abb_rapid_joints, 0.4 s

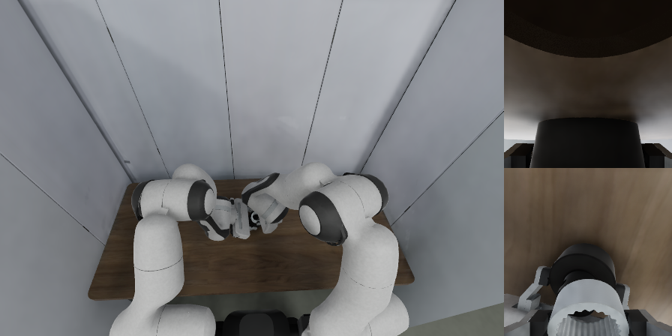R joints 10 24 16 -135 61 162 87, 463 -19 77, 5 43 -90, -97 -21 -15, 50. L joints -1 41 -12 -124 -94 127 27, 475 -4 23, 5 -90 -44, 100 6 -1, 70. Camera -89 35 1067, 65 -3 -76, -4 -100 1
T_ROB_R: MoveAbsJ [9.7,23.7,16.4,-134.7,60.7,162.4,87.4], vmax, fine, tool0;
T_ROB_R: g_MoveTo 49.7;
T_ROB_L: MoveAbsJ [-1.2,40.8,-12.4,-123.6,-93.5,126.6,27.5], vmax, fine, tool0;
T_ROB_L: g_MoveTo 69.8;

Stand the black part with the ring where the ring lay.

T_ROB_R: MoveAbsJ [13.3,27.6,12.2,-130.9,53.5,159.9,95.3], vmax, fine, tool0;
T_ROB_R: g_MoveTo 38.9;
T_ROB_L: MoveAbsJ [-1.4,41.1,-12.3,-123.6,-93.4,126.9,27.7], vmax, fine, tool0;
T_ROB_L: g_MoveTo 59.3;
